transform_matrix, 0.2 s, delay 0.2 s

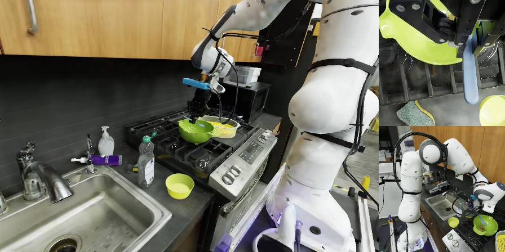R 495 -123 370, 4 38 -92, -99 11 1, 14. Camera 12 539 687, 55 -74 -39, -77 -63 11
matrix: -0.105 -0.994 0.037 0.495 -0.919 0.112 0.379 -0.123 -0.381 0.006 -0.925 0.370; gripper: 0.014

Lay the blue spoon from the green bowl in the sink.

matrix: -0.071 -0.997 0.033 0.479 -0.927 0.078 0.368 -0.090 -0.370 -0.004 -0.929 0.385; gripper: 0.000
